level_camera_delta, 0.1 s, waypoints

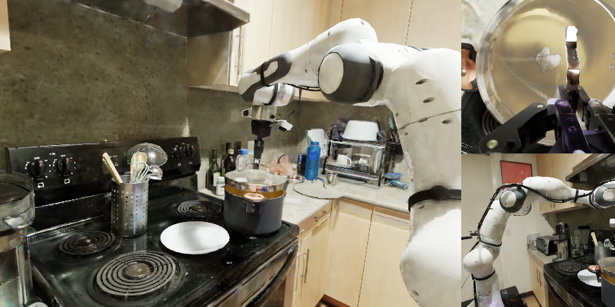R 105 204 967, -6 100 -1, -13 -2 -99, 15. Camera 441, 1 17 99, 100 -6 0

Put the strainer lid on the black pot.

R499504509502499500485
